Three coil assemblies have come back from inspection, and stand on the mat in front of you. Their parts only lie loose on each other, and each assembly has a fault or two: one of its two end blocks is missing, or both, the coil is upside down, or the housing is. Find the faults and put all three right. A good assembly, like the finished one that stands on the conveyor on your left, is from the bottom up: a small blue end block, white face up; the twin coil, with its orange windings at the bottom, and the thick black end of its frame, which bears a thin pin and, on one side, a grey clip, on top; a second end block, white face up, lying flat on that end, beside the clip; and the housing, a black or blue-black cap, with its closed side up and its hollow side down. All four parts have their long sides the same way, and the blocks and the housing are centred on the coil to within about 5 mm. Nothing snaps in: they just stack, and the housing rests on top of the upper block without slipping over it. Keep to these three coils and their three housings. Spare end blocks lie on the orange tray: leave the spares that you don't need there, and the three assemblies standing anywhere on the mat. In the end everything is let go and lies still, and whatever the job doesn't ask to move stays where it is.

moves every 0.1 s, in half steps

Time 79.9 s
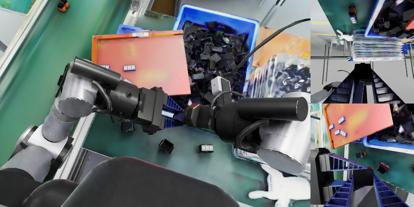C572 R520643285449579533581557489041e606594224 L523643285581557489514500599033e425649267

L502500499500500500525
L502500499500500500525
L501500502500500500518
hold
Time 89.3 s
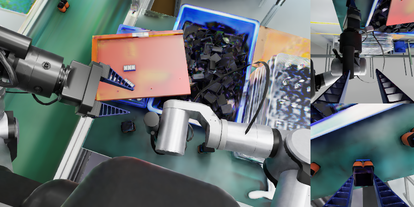C572 R513692273503600505583500444042e575611255 L489618290581557488514500599057e397629273

R499500498500498500488
R501490498
R501482498
R507476496
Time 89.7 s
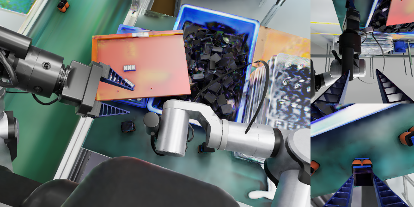C572 R514691272503600504583500445042e575610255 L489618290581557488514500599057e397629273

R514476492
R511486495
R502494499
hold
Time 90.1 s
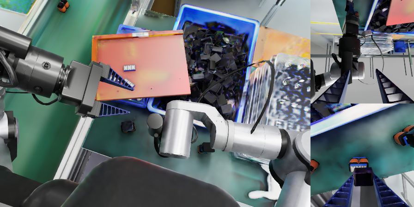C572 R516688271503600504583500445042e578609254 L489618290581557488514500599057e397629273

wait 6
R521504486
R544510470
R555516458
R556520454
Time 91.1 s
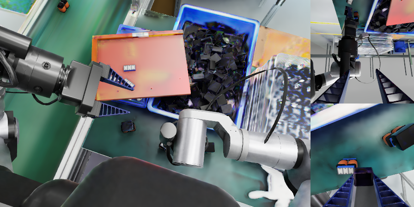C572 R524690266503600505583501444042e585609249 L489618290581557488514500599057e397629273

R545516461
R531538471
R521560480
R518554481
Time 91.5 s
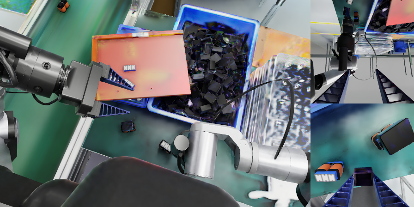C572 R530698261502600505583501445042e590611243 L489618290581557488514500599057e397629273

R511548489
R503552497
R500540494
R501524496
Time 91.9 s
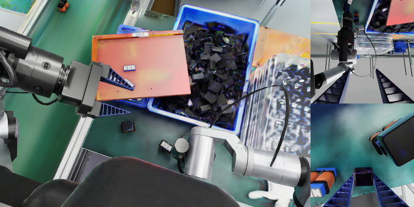C572 R531705260503600505583500444042e590615241 L489618290581557488514500599057e397629273

R499510498500500500517
R499506498500500500517
R499504498500500500513
R499502498
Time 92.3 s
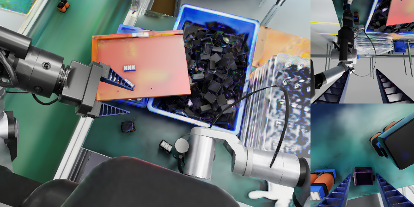C572 R531706260503600505583500444057e590615241 L489618290581557488514500599057e397629273

hold
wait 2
R498482499
R498462501
R484436517503500497500
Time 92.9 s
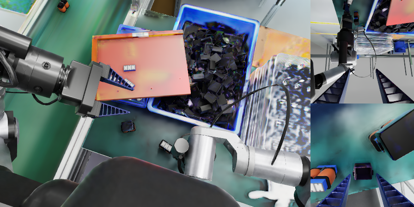C572 R531703259503600504583500444057e590614242 L489618290581557488514500599057e397629273

R470424527507500496500
R458434534510498497500
R459452532509498495500
R474476519
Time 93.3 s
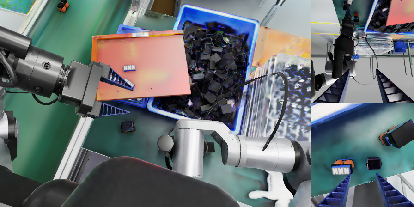C572 R524691265506599509583500444057e584610249 L489618290581557488514500599057e397629273

R492492510
R503498503
hold
hold
R476498519503502497500
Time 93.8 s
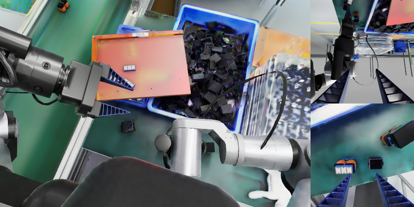C572 R522690266507599510583500444057e582610251 L489618290581557488514500599057e397629273

R454498535509502494500
R462500529507500496500
R477514521505500496500
R477526521505500496500
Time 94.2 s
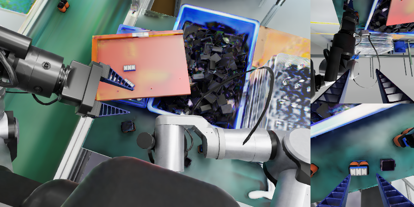C572 R515691272510598515583500444057e574611256 L489618290581557488514500599057e397629273

R480520512e471496516
R493514504e488490509
R501514502
R502512499499500498467
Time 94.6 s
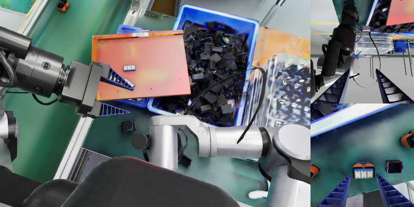C572 R513694273510598516583500444052e571611258 L489618290581557488514500599057e397629273

R502506499500500500467
R500502500500500500479
R500502500500500500488
R500502500500500500488
R500502500500500500488
R502488499
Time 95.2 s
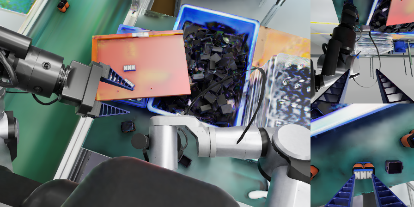C572 R513694273511598515583500444037e571611258 L489618290581557488514500599057e397629273

R502476499
R508468506
R514468515
R511480511
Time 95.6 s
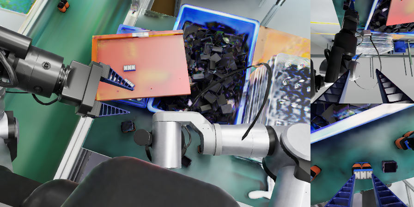C572 R515690274511598515583500444037e572608258 L489618290581557488514500599057e397629273

R503490503
hold
hold
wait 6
R516516512
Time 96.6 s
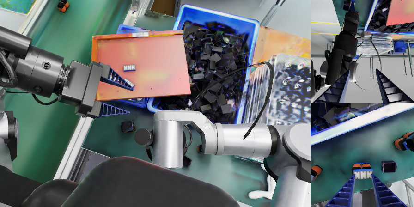C572 R516689275510598516583500444037e573608257 L489618290581557488514500599057e397629273

R533532524
R544552525
R539560521
R528548513
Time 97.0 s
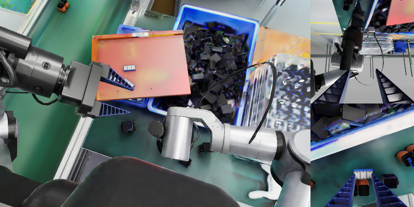C572 R522698279510598516583501444037e577610254 L489618290581557488514500599057e397629273

R516544506
R507550502
R503540497
R501524498
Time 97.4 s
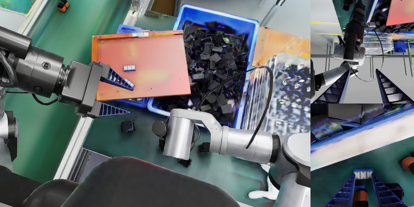C572 R524705280510598516582500443037e577614253 L489618290581557488514500599057e397629273

R500510500500498500519
R501506498499498498519
R499504498499498498514
hold
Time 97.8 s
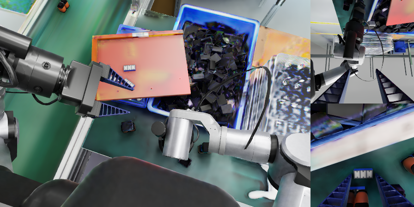C572 R524706280511598516583500444055e576614253 L489618290581557488514500599057e397629273

hold
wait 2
R500484500
R499468498
R486448493497500505516
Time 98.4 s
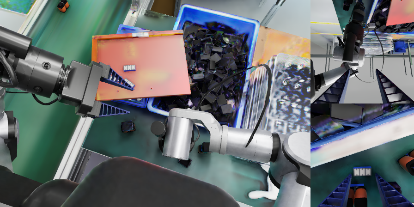C572 R524702279511598515583499445058e577612254 L489618290581557488514500599057e397629273

R474436486494502508516
R467444484492502508509
R466458482491500506500
R478478489
